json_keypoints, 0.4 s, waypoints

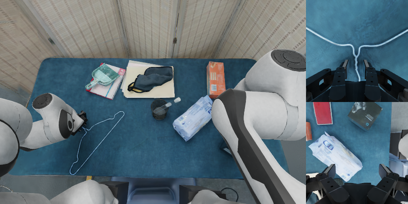R 322 -256 292, -4 1 -100, -100 3 4, 85. L 340 400 24, 0 -1 -100, -85 53 0, 28. Camera 119 -10 873, 41 3 -91, 5 -100 -2
{"right": {"points": [326.3, -256.3, 411.5, 374.0, -257.0, 289.5, 269.2, -254.4, 293.6]}, "left": {"points": [340.6, 400.2, 144.3, 319.9, 412.4, 24.3, 360.8, 386.7, 24.3]}}

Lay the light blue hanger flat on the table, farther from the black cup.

{"left": {"points": [340.4, 399.7, 139.9, 319.8, 412.2, 19.9, 360.7, 386.4, 19.9]}}
